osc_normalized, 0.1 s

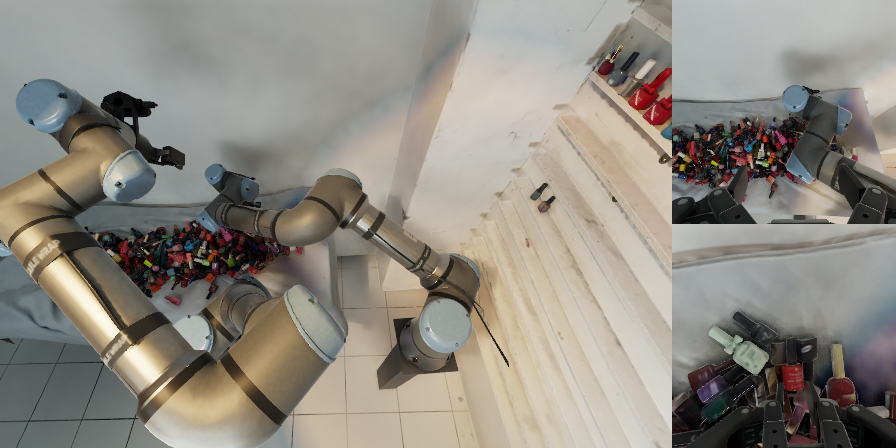R 597 282 104, 10 -22 -97, -11 -97 20, 25. L 370 366 628, 49 2 -87, -2 -100 -3, 87. Camera -188 -29 1145, 57 -4 -82, -6 -100 0

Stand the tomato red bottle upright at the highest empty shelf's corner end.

[0.001, -0.005, -0.016, -0.001, 0.001, 0.014, 0.42, 0.000, 0.000, 0.000, 0.000, 0.000, 0.000, -1.00]
